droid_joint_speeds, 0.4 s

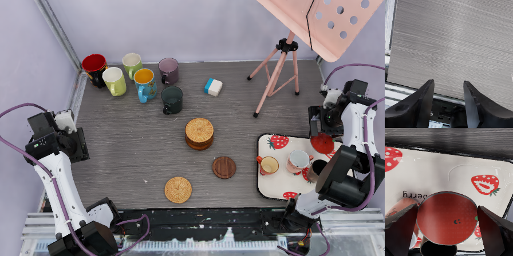R joints -27 86 70 -55 -7 -24, 274 -431 124, 33 -3 -94, -1 -100 3, 74. L joints 29 55 58 -64 7 12, 179 391 176, 48 13 -87, 27 -96 1, 38. Camera -172 10 951, 50 2 -86, -1 -100 -2

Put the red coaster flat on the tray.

[-0.21, 0.28, -0.47, 0.75, -0.01, -0.04, 0.21, 0.00, 0.00, 0.00, 0.00, 0.00, 0.00, 0.56]
